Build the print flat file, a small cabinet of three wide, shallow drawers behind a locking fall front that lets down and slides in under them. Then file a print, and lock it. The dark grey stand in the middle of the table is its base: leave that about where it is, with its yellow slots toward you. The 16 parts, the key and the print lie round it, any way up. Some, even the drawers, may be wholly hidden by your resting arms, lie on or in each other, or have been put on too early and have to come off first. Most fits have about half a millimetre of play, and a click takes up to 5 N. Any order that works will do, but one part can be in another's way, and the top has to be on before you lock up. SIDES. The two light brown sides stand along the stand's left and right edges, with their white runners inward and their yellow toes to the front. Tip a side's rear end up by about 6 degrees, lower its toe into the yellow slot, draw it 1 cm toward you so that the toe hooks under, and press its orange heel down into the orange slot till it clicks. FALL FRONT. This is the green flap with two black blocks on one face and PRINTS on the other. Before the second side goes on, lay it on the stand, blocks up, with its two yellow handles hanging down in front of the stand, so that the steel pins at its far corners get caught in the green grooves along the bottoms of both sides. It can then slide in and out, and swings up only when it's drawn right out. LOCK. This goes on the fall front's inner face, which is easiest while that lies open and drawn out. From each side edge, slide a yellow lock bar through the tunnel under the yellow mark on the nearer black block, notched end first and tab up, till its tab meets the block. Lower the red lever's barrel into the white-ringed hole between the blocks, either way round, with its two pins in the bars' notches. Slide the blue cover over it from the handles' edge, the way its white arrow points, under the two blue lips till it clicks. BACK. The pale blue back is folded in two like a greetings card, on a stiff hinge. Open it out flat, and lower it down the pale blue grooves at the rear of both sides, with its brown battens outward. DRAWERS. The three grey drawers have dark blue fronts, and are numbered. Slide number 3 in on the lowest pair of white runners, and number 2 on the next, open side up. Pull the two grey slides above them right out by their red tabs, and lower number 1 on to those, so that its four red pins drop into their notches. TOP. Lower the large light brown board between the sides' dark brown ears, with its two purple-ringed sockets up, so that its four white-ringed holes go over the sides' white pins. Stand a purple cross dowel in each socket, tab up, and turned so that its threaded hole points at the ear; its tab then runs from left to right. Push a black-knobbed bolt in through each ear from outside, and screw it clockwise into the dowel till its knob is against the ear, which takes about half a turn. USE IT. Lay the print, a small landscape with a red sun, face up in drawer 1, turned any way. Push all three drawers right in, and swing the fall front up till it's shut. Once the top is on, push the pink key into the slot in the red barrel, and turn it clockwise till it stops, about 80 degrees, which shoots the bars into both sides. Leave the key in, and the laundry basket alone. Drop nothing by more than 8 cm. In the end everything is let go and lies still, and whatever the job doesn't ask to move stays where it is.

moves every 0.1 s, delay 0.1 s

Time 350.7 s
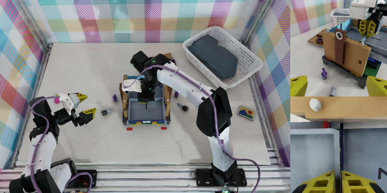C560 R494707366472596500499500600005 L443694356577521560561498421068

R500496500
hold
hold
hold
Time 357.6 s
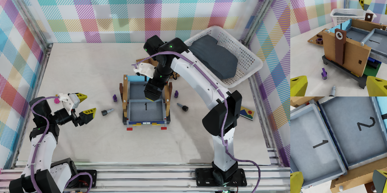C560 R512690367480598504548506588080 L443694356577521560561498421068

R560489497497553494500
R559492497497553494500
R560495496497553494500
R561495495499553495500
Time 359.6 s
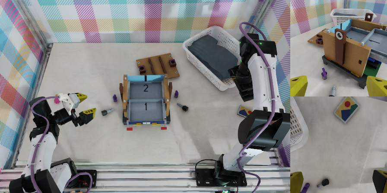C560 R596688366520598504511502401080 L443694356577521560561498421068

R560519505502552489500
R551539503496543490500
R542553502492535491500
R527565500495524492500
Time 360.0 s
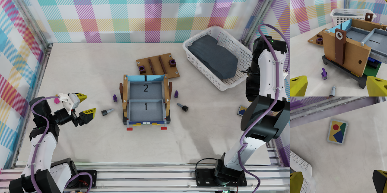C560 R610699368524597489468498405080 L443694356577521560561498421068

R518573498497516493500
R514569498501511493500
R515562504504508492500
R516549507505507491500
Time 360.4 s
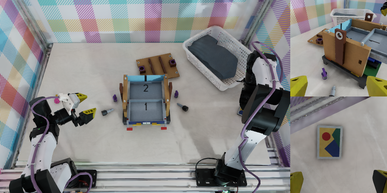C560 R612721366522596481457492410080 L443694356577521560561498421068

R515540506504506492500
R513524504504505492500
R511512500502504493500
R510505497501503494500
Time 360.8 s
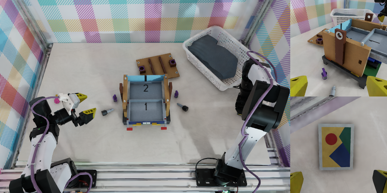C560 R613731369524596484455496411080 L443694356577521560561498421068

R509503494499503494500
R508503493499503495500
R507503492498503495500
R506503492498502496500
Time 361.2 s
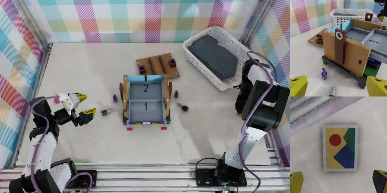C560 R614731369526595484454498411080 L443694356577521560561498421068

R504501495499502497500
R503500497
hold
hold
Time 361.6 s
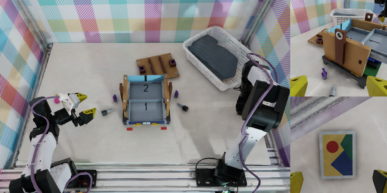C560 R616732368528594483452498412080 L443694356577521560561498421068

hold
R499498500
hold
R499498501
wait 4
R502506499
R504513498
R505517498501499500500
R506517499
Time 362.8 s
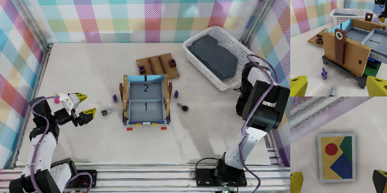C560 R616734366528594482451498413080 L443694356577521560561498421068

R506516502
R505515503
R504515502
R503517500
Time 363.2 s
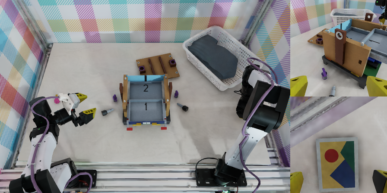C560 R618736367529595485451501413080 L443694356577521560561498421068

R503518499
R503517499
R502515499498498501500
R501513499498498501500
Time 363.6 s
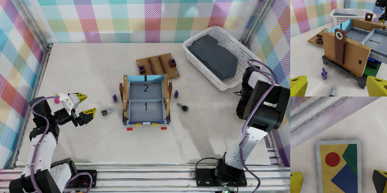C560 R619738367529595485451502413080 L443694356577521560561498421068

R501512499498498501500
R500511499498498502500
R500511498497498502500
R500509498498498502500
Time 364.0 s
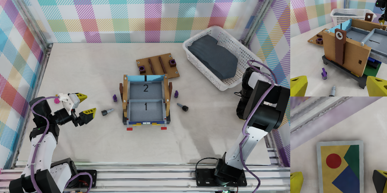C560 R619740367529595485451501413080 L443694356577521560561498421068

R499506499
R499502500
hold
hold
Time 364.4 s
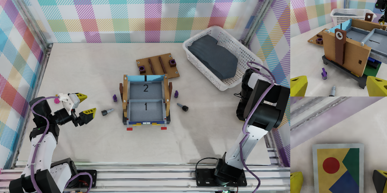C560 R619741366529595484453500412080 L443694356577521560561498421068

hold
hold
R499500500500500500460
R499500500500500500460
R499500500500500500460
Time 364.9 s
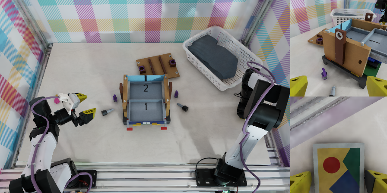C560 R619741366528595484453500412055 L443694356577521560561498421068

R499500500500500500460
R499500500500500500460
R499500500500500500460
hold
